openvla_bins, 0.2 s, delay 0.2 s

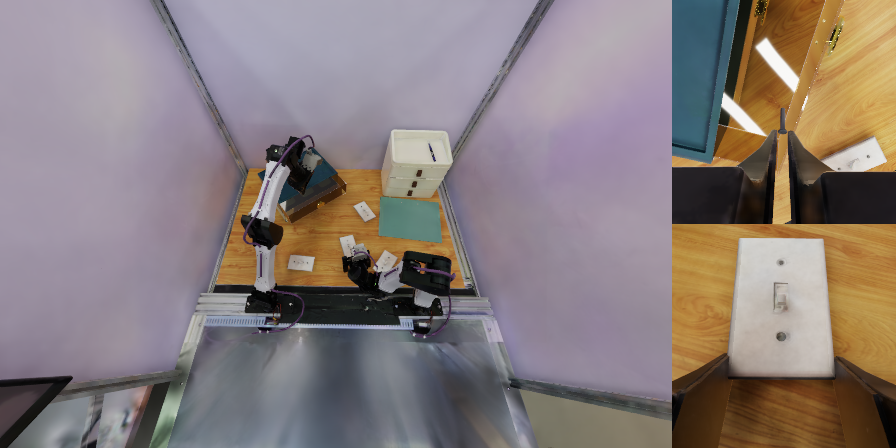R 75 150 989, -25 -62 74, 96 -24 12, 69. L -141 -141 911, 24 20 95, 78 54 -31, 5. Camera 954, 0 -50 -86

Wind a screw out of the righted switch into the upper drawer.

128 128 128 128 128 128 167 127 134 140 120 129 134 0
